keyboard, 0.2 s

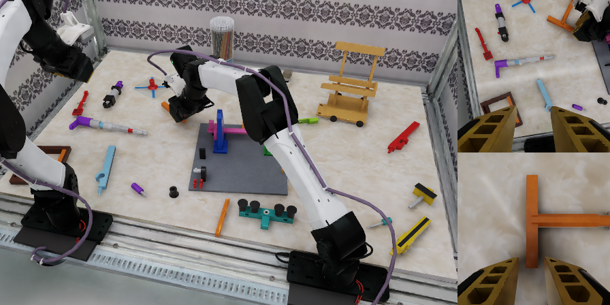R -137 726 897, -32 87 38, 75 -1 66, 25. L -350 506 765, 17 91 39, 92 0 -39, 35. Camera 755, 0 70 71, 100 1 0

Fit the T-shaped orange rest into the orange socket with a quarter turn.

R> a1 f4 w2
